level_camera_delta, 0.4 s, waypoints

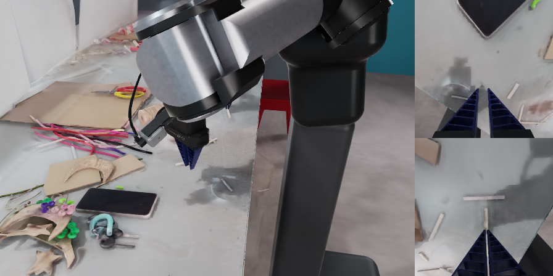R 67 496 1069, 0 100 -1, 100 0 7, 5. L -41 463 681, 0 100 0, -65 0 76, 17. Camera 520, 0 50 87, 100 0 0

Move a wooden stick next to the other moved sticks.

R499489501500500500495 L501500500500500500501
